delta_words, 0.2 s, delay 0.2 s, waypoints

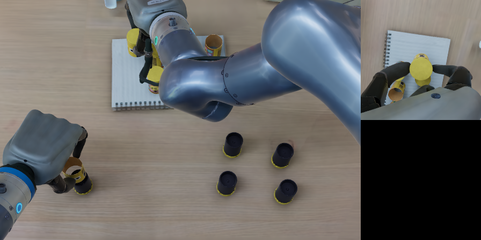R -65 779 493, -23 97 -4, -19 0 98, 30, tips 15 57 144, 12 122 144, 1 82 87, -17 76 79, -36 79 73. L -156 791 269, 36 93 -6, 16 0 99, 32, tips 12 52 145, 14 121 143, 21 79 98, 37 78 84, 54 84 80. Camera 879, 1 91 41, 100 -1 0

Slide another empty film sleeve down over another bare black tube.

R left 5 down 2 near 1 tipaway 0 close 3t500500500i500500500 L right 1 down 4 near 1 ccw 1 close 3t500500500i500500500r500500500
